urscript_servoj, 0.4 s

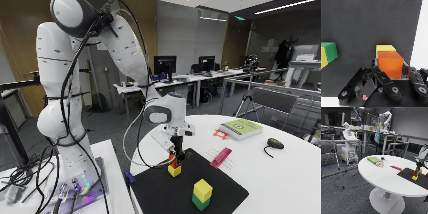R joints -3 10 -16 -149 9 158 -31, 408 -158 82, -1 0 -100, -6 100 0, 51. Camera 113 -578 575, 43 82 -37, 88 -48 -3
servoj([-0.0587, 0.1761, -0.2796, -2.5987, 0.1512, 2.7601, -0.5483])
rq_move(106)

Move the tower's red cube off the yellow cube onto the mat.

servoj([-0.0485, 0.0641, -0.3160, -2.6305, 0.0614, 2.6881, -0.4942])
rq_move(223)
